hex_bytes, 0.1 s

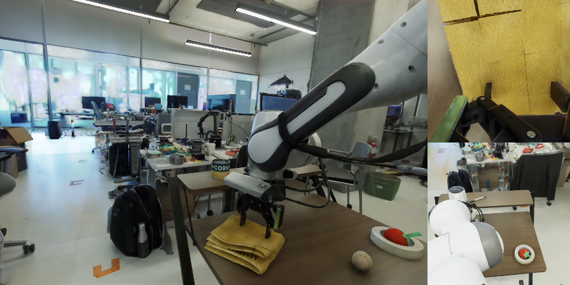R 138 353 553, -4 100 0, -77 -3 63, 78. Camera 371, 1 17 98, 100 -5 0

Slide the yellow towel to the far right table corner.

8067FE8008008017F321C
